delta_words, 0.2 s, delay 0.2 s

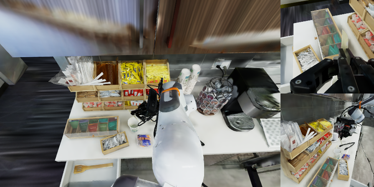R -35 675 376, -86 50 9, 16 9 98, 8. Camera 943, 1 79 61, 100 -1 0

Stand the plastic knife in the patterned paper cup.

R left 23 down 50 away 16 tipaway 6 cw 1 tipleft 9 close 7
